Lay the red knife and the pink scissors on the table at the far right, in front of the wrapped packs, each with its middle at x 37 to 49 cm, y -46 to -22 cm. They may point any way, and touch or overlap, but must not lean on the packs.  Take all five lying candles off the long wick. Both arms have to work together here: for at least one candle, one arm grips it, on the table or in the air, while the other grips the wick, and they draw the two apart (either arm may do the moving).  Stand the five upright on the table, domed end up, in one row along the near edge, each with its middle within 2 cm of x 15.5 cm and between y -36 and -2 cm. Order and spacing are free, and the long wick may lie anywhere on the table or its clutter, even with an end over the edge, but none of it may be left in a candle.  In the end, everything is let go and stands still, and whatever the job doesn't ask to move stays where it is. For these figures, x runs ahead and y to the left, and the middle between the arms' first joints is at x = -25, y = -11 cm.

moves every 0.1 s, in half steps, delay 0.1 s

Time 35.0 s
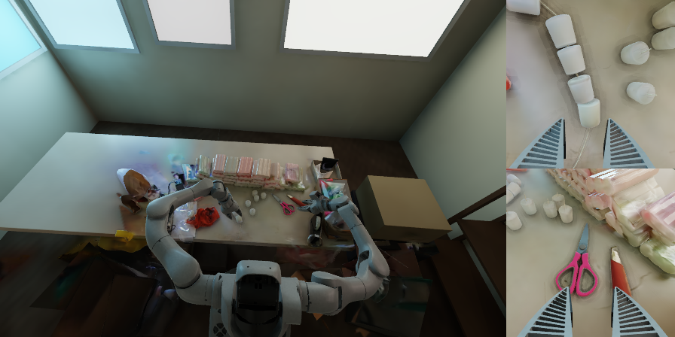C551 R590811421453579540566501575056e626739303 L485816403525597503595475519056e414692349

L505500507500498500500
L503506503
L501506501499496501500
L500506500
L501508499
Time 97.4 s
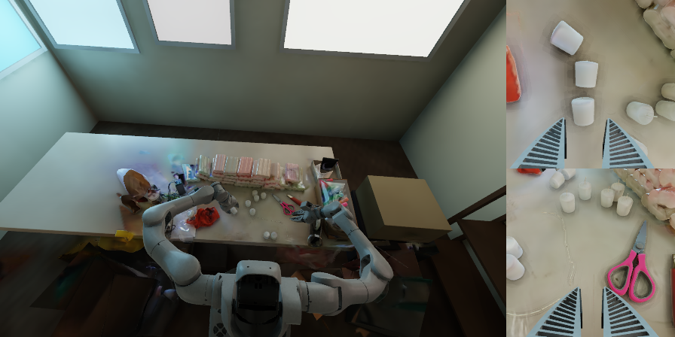C551 R575817403447581525543501590028e628738297 L479818416520596520578473556053e408699345

L496500504496496499500
L496500502
L496500502496498502500
L496500502494498500500
L497498503
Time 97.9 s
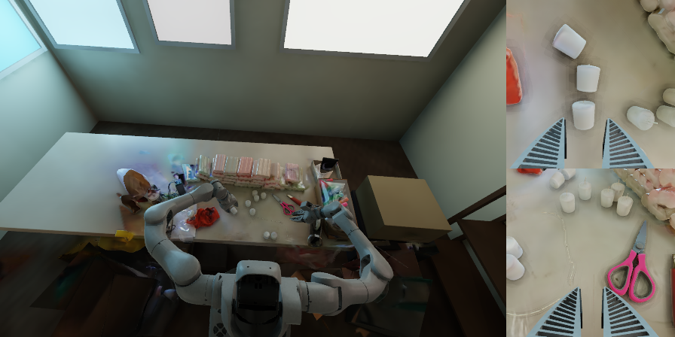C551 R575817403447581525543501590028e628738297 L478818417519597517577474558053e410699346

L496500504496496499500
L497500503494496500500
L496500502
L497500503496498499500
L496500502496496499500
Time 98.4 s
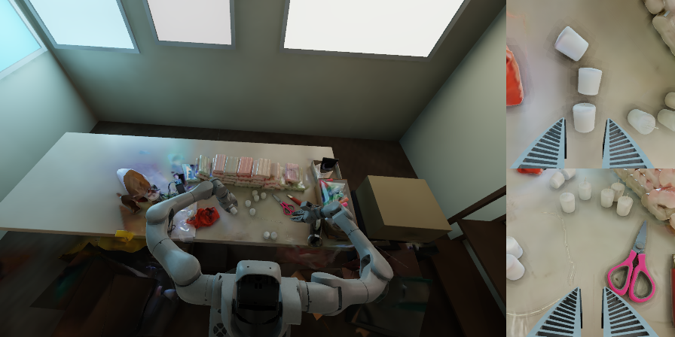C551 R575817403447581525543501590028e628738297 L477818418520597515576476561053e411699347

L496500502
hold
Le507494507
Le507494507
L502496504
